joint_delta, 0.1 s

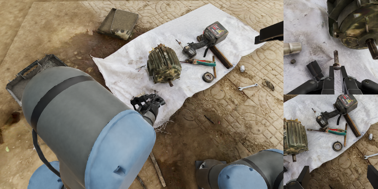R joints -72 -54 -111 -75 83 15, 378 -360 440, 50 2 -86, 1 -100 -2, 88. L joints -129 -123 -144 52 105 -56, 363 -63 66, 77 -29 -57, 12 -81 58, 12. Camera 66 -2 746, 42 2 -91, 2 -100 -1

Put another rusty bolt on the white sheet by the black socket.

L557625451351429680489
